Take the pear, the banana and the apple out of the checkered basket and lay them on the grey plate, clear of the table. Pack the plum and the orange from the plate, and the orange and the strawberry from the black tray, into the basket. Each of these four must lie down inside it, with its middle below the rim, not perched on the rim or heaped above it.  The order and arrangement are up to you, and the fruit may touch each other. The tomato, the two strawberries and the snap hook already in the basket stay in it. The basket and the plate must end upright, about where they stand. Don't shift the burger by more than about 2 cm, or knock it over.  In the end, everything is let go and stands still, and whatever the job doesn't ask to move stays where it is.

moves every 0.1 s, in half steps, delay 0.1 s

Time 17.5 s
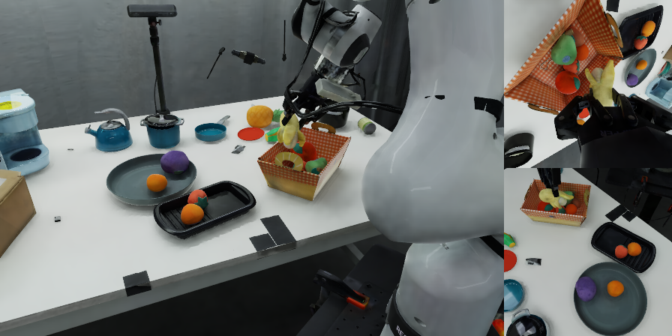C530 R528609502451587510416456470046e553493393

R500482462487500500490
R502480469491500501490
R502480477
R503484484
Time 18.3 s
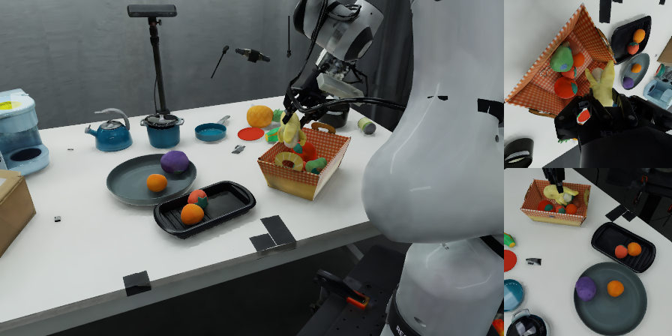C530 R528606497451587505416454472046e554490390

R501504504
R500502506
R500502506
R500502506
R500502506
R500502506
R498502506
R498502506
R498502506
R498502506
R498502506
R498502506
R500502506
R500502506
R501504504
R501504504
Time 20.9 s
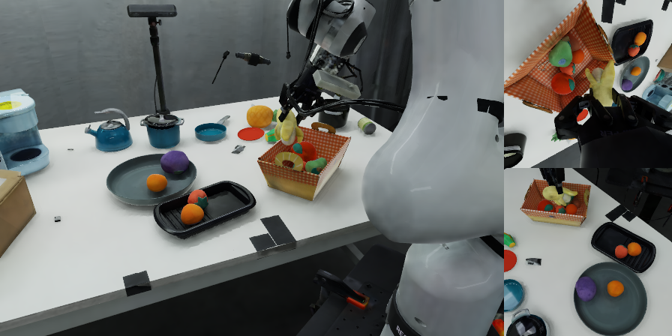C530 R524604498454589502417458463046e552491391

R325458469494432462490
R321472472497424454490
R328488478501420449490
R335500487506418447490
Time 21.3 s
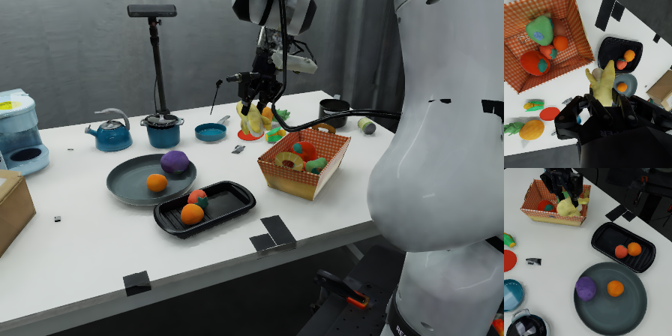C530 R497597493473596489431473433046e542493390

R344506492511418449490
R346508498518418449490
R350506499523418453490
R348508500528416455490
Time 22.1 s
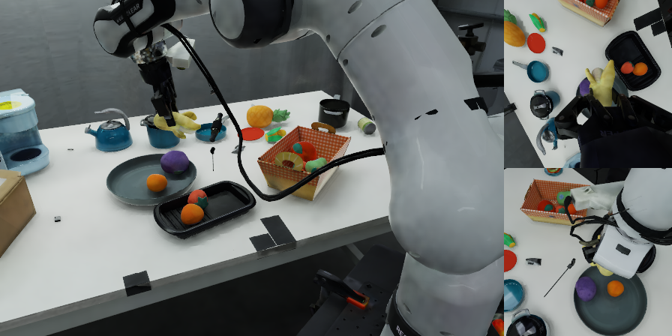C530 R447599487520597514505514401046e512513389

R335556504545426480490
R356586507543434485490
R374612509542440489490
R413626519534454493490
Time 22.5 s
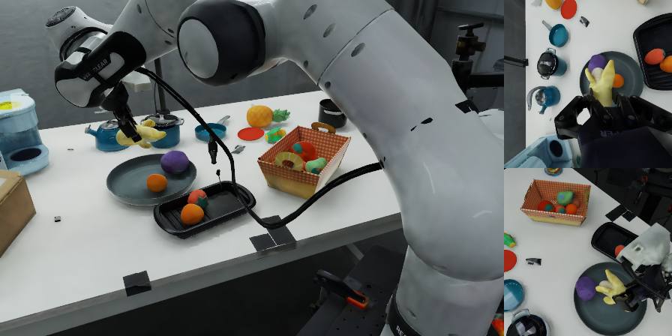C530 R422609485517590541541532414046e502523384

R445630523525466496490
R473598524518482498490
R485562524513492498490
R487532519511498499490
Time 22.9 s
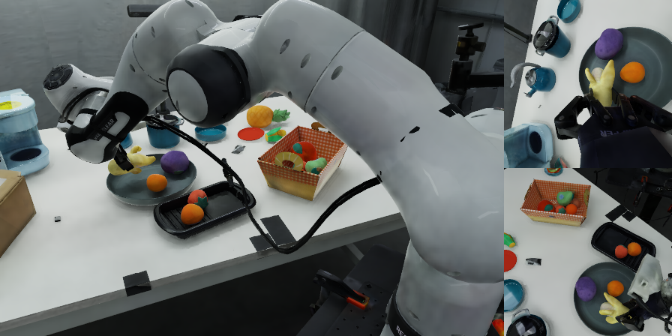C530 R415630486510585552556538426046e497535384

R485516514510500501490
R488502511508500501490
R491496507508500501490
R497492503508502501490
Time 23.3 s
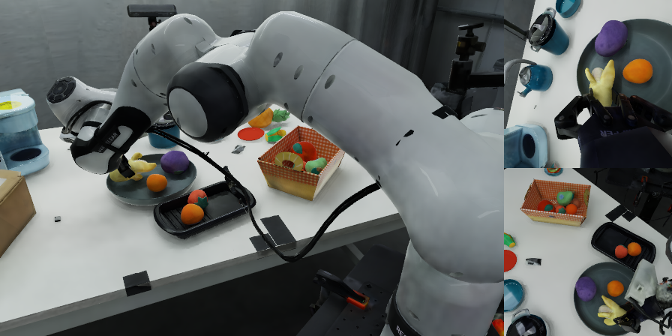C530 R414635487510584553557539427045e497539384

R499490502508502501490
R500490500508502501519
R502490501506502500519
R503492499506502500519
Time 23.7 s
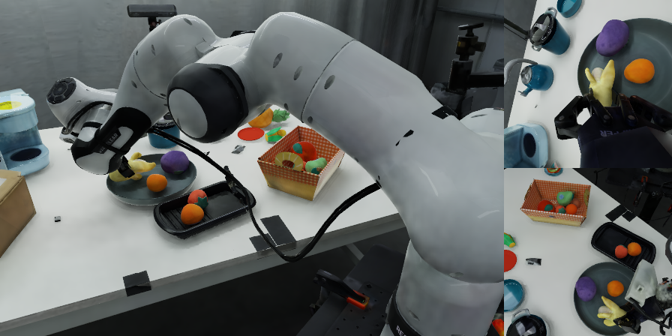C530 R414635487509584553557540428049e497540384

R503492499506504500511
R503492499506504500500
R503494497
R502496494
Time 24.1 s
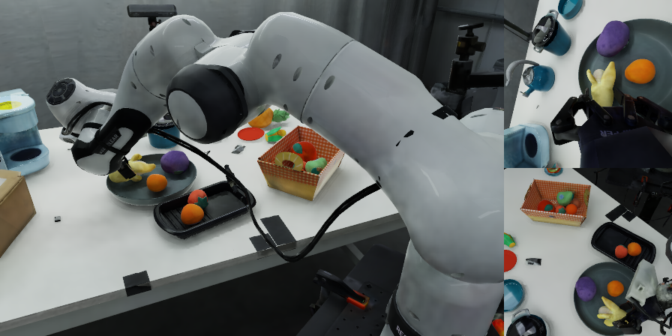C530 R414634487509583555556541428064e496540384

R504496495
R503496497
R504494499
R504494499
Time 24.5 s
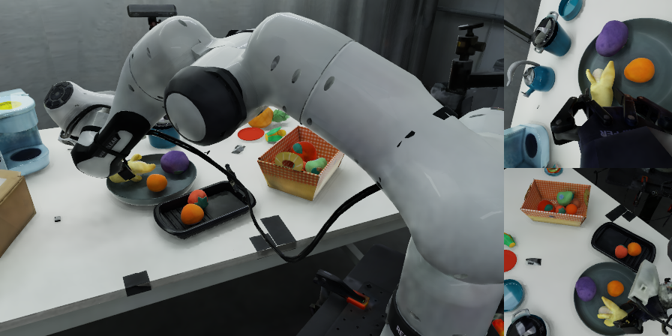C530 R414635487510582556556542429064e496539383

R503494499
hold
hold
hold
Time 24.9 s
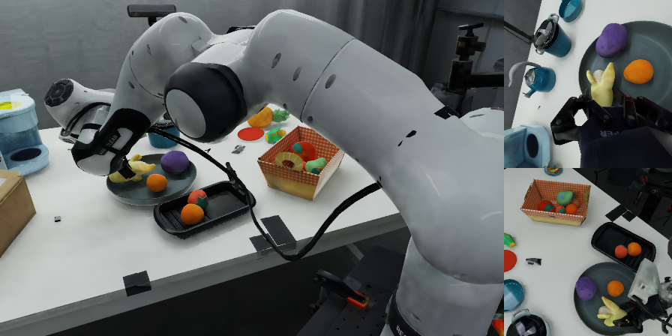C530 R414633487510582556556542428064e496538383

hold
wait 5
R499486485
R502470471497502501500
R510454459486520504500
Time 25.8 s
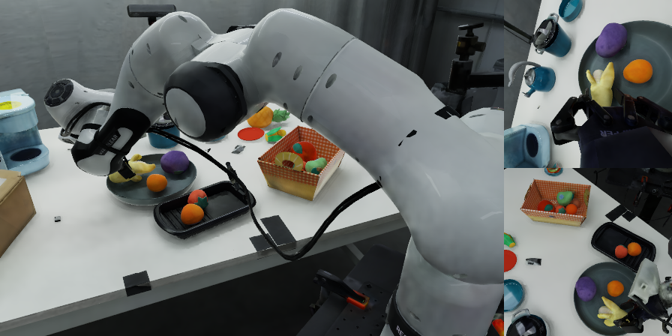C530 R414633486510582556556542428064e496537383

R516442453475538506500
R537452456463556508509
R549466464456566512509
R556490479455574520511
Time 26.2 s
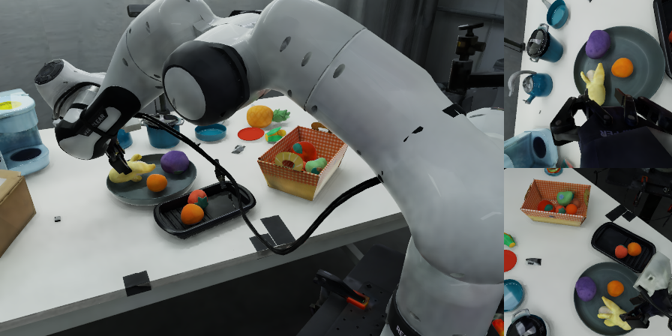C530 R416626480516588545542535416069e497532382

R558508491455576525500
R557522494460578531506
R554528496462580536500
R560530491465582539500
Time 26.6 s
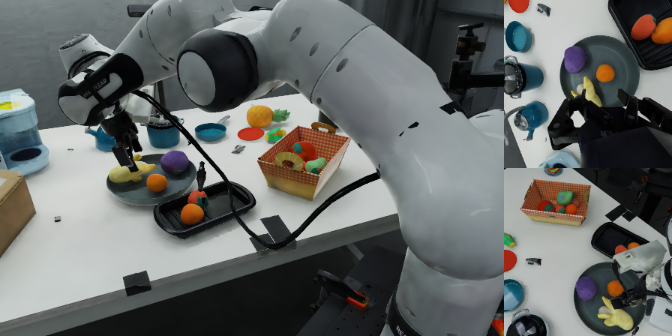C530 R425626479516597520504520402079e502531388

R571530484467582541500
R553518482477558530500
R535504478485536518500
R514494473491518507500
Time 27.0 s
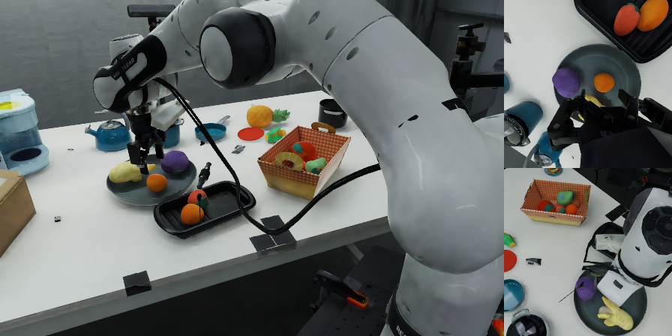C530 R435631481503600504467505406080e509527394

R497492472494510504500
R493496478496506505500
R496498486497504503500
R500500494
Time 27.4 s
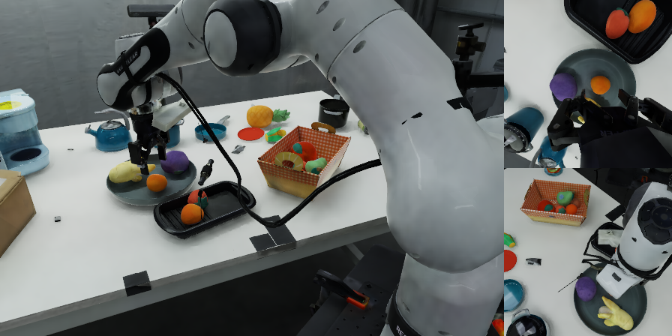C530 R435630478501600502463502407080e510523393

hold
hold
R502500505
R502500505
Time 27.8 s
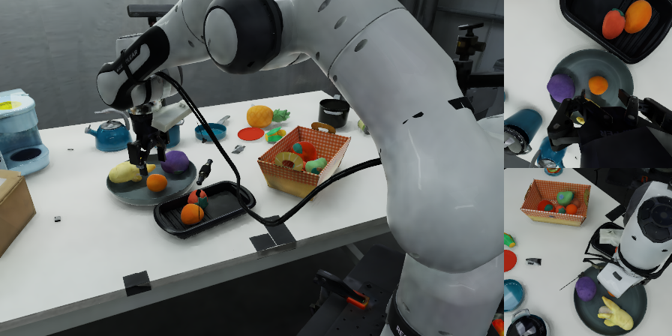C530 R435630477500600501462501408080e511522393

R502500505
R502500505
hold
hold
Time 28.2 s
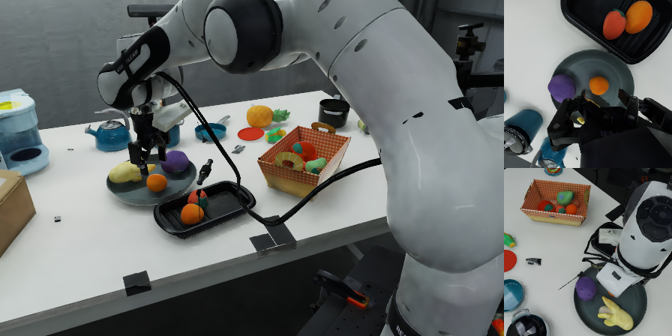C530 R435630477500600501461501408080e511522393

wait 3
R493530508499500502500
R490558516
R490570516
R490576518
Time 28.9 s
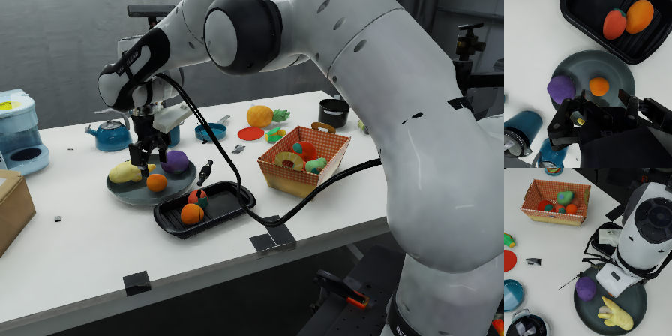C530 R436632477500600501461501408080e510524394

R488568517
R486556516
R486546516
R486542516
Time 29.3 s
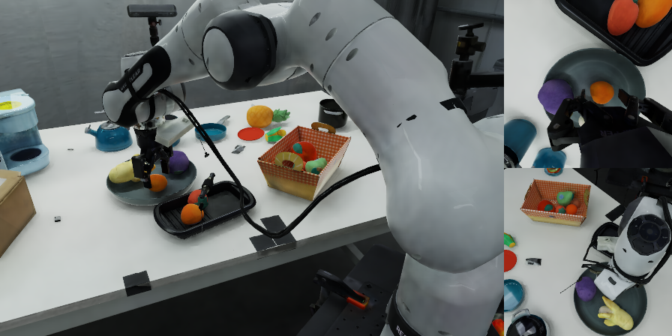C530 R436641477501600500461500408080e509529395

R489530513
R492520512
R493512508
R496506505
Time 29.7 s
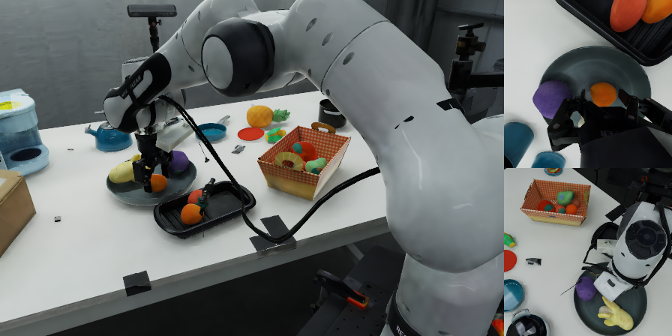C530 R436644478501600500461501408080e509531395

R496506505
R497506503
R499506504501500503460
R499506502501500503460
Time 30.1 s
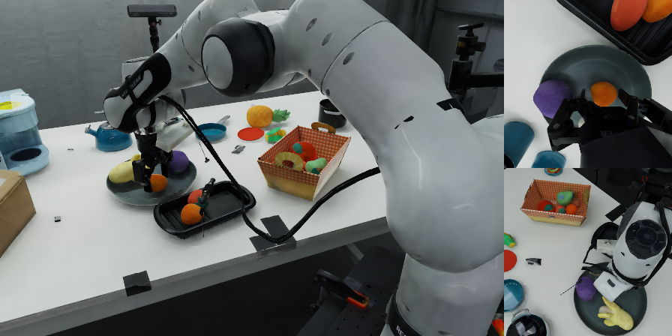C530 R435644478500600501461501408078e509531395

R499506502499500502460
R500508500499500502460
R500508500500500500460
R502508501500500500460
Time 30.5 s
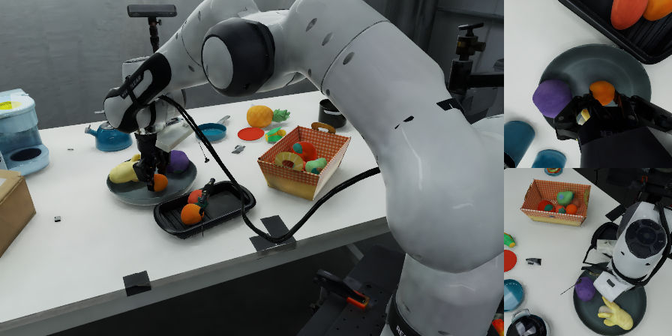C530 R435644478499600501461501408048e509531396

R500506500500500500460
R500506500500500500460
R500504500
hold
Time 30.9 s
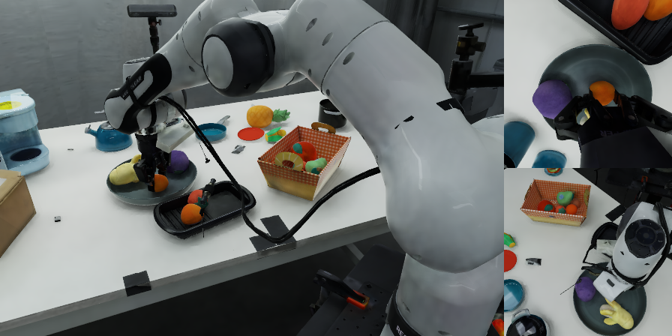C530 R435644478499600501460501408048e509531396

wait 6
R504480495
R508456490
R511416493
R514378496
R551356507501500498490
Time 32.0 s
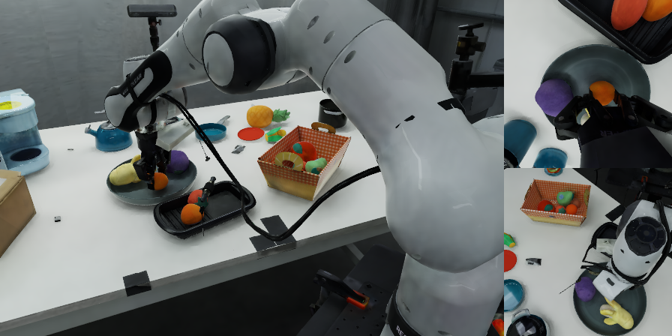C530 R435641479498600502460501408048e510529395

R592352511501502496490
R640370512
R674390512500502494490
R693412510501502492490
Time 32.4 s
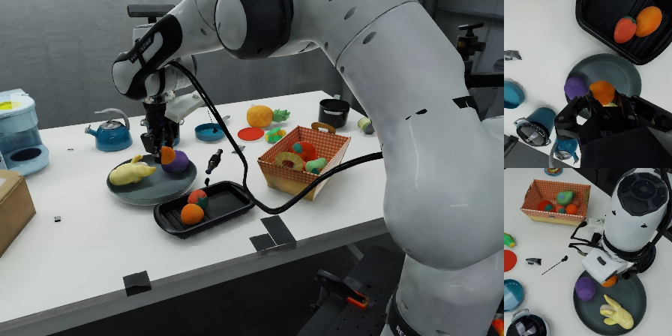C530 R444624485497600504458503409048e516516394

R698426509505502493490
R695436511506502494490
R692442509508502494490
R689448510508502494490
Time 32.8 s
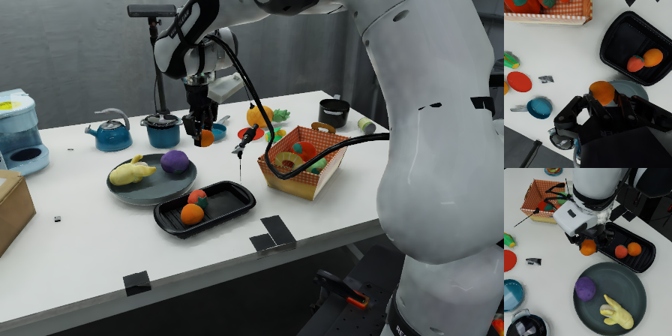C530 R471615491499600506455505411048e527503392

R688450512510502495490
R686454514510502495490
R685456515510502497490
R685460515510502497490
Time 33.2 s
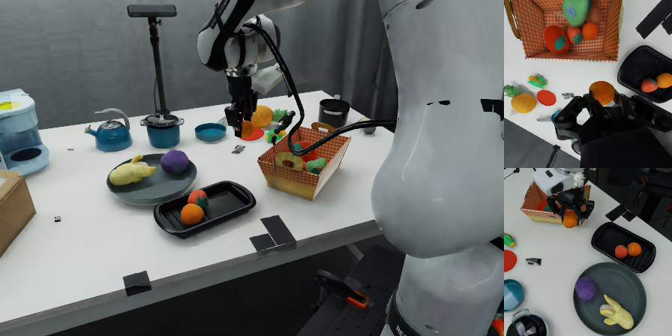C530 R499611497502600510453509412048e537495390

R682462519510502497490
R681468521510502497490
R679474522508502496490
R676486523507502498490
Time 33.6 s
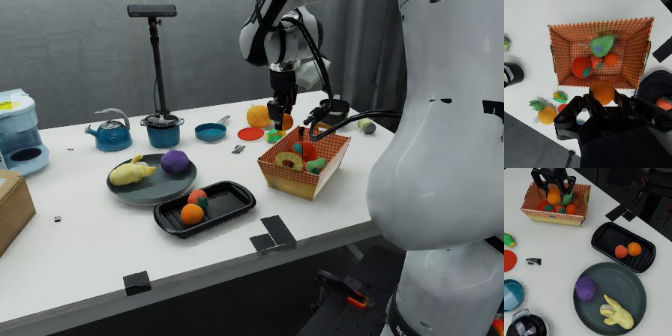C530 R527608502504599514450514414048e546491389

R672498524507502498490
R645522523506500500490
R619546522
R565584520504500501490
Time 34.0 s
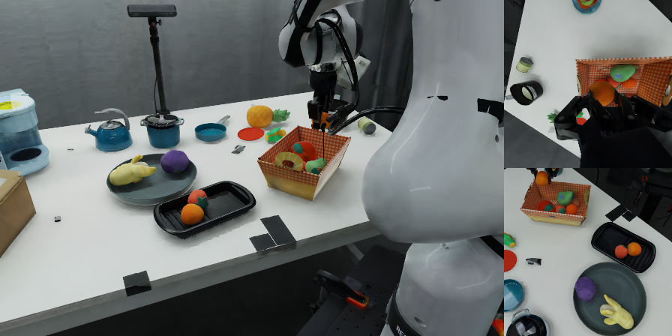C530 R553610506506598516449517416048e553491391

R525614519
R494628513
R480630510
R481598512
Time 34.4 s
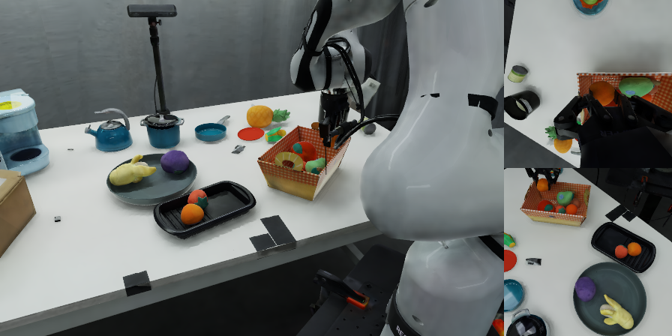C530 R559626506506598517449517416048e555498398

R487566514
R491536520
R493520521
R494506517
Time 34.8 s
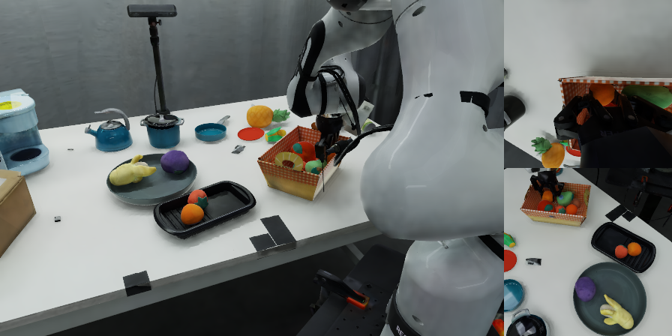C530 R558639505506598517450517415048e554504403

R494502513
R495498509
R494496506
R494496506504502501518
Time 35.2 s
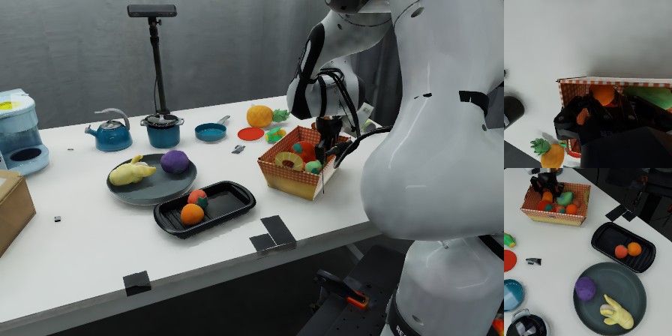C530 R558641506506598517450518415048e554505403

R494496506504502501518
R494496504504502501518
R495496502502502501511
R494496500
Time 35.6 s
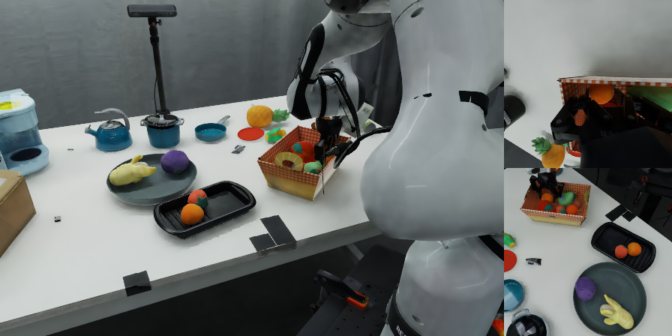C530 R558640506506598518450518416065e554505404

R496496501
R497496501
hold
R503496499
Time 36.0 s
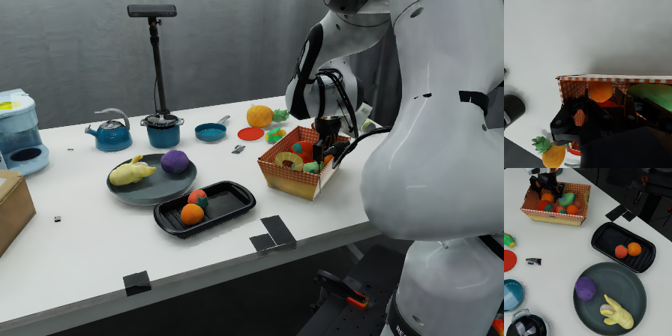C530 R557640506505598518449518416066e553505404

R503496499
R503498499
hold
hold
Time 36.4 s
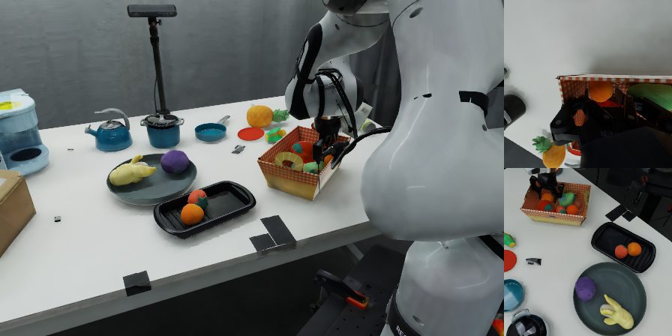C530 R557640506506598518449519416066e553505403

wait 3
R501478492
R499458485
R498414480
R495374477
R491352478497512509508
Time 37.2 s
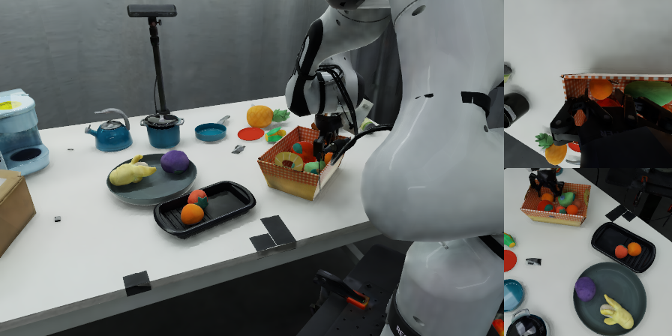C530 R557635507506598520449520416066e553502401

R487346476494526517508
R470388481493540525515
R458436486494548530509
R436498495496558537512
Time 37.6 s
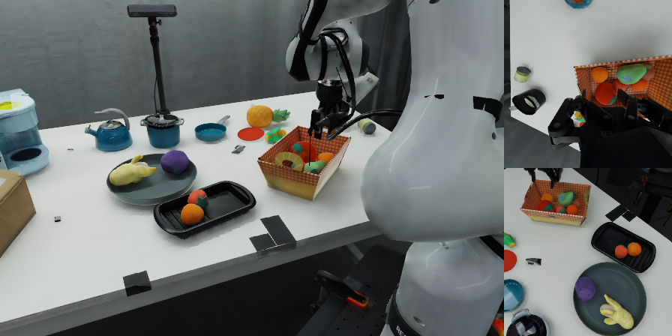C530 R554616507500598521437516424080e554493393

R416542503500566542506
R435544505500550532500
R463534508500530517500
R488520511499514508500
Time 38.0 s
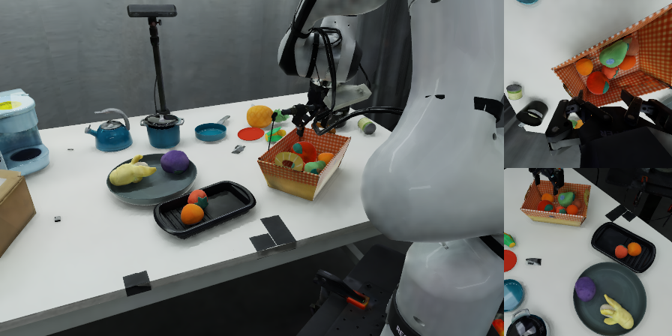C530 R544618506489597522417503445089e553493393

R498506512501506504500
R498500512
R498500512
R497500509
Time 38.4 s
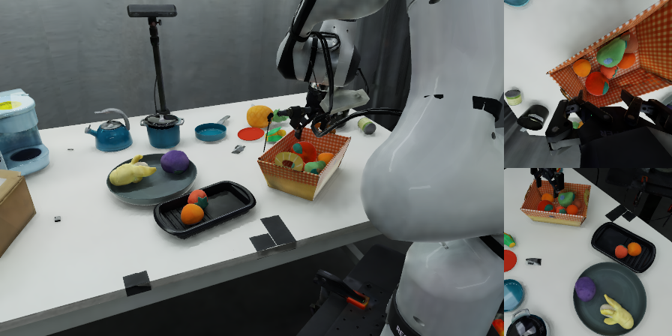C530 R543619506488597523414502448089e553493393

R497500509
R497500509
R497502508
R499504504
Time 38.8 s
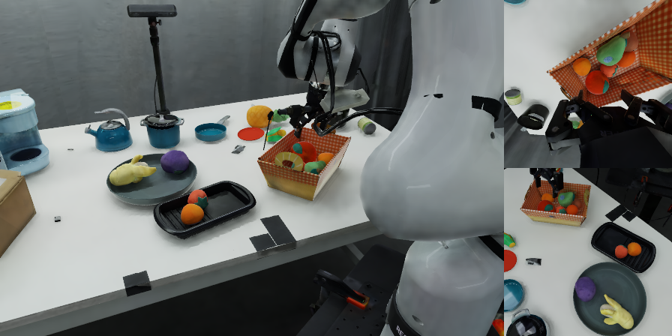C530 R543619507487596523414501449089e554494394

R499504502
hold
hold
hold
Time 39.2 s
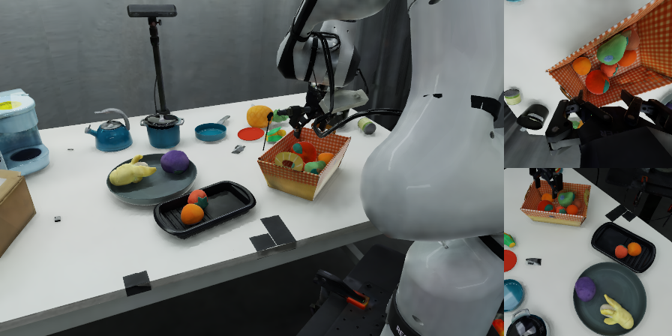C530 R543619507487596523414501449089e554494394

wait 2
R500534506499500496500
R499568516500500494500
R496594524500500494500
R493608532503500492500
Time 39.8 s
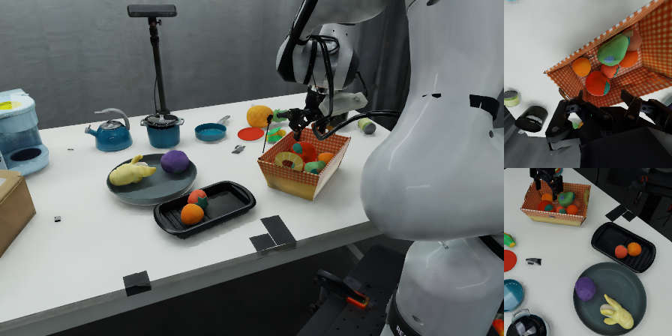C530 R543623507488597522414501449089e553496396

R492590529502500494500
R493568527
R493544525
R496532524
